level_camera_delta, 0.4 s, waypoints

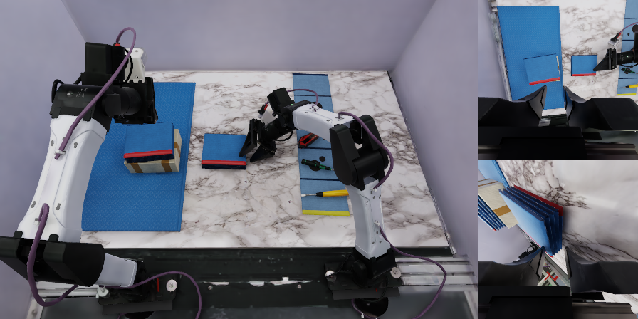R 31 817 483, -70 71 -6, 72 70 -5, 42. L -229 560 444, 9 74 67, 100 -8 -5, 34. Camera 851, 0 87 49, 100 0 0

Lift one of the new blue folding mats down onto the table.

R514477550508506504484 L534545517478505489492
